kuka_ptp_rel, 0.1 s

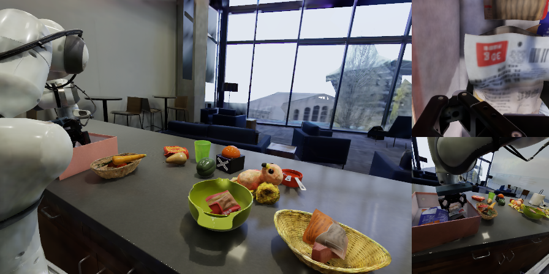R joints 37 38 16 -86 -21 112 54, 466 472 55, 2 -25 -97, -9 96 -25, 77. Camera -127 -444 382, 89 39 -23, 41 -91 4

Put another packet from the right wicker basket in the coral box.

PTP_REL {A1 0.07, A2 -0.37, A3 0.05, A4 0.36, A5 0.16, A6 -0.70, A7 -0.12}
GRIP(82.3)
